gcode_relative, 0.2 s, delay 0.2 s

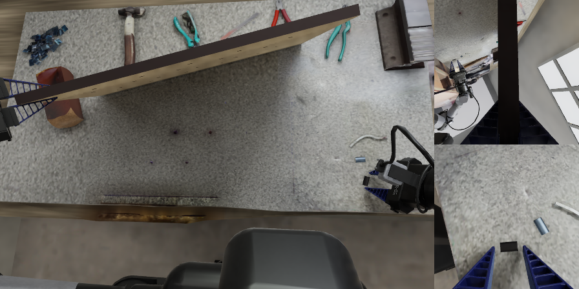R 274 -259 17, 19 58 -79, 95 -32 -1, 38. L 373 384 345, 43 -77 -47, 87 23 43, 18. Camera 151 6 863, 24 13 -96, 4 -99 -12

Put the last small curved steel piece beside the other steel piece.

T1 G91 G1 X1.2 Y-21.4 Z20.0 A0.1 B-0.5 C-6.3 S38.5
T2 G91 G1 X-27.7 Y-7.6 Z-16.6 A1.5 B-5.1 C-0.2 S0.0
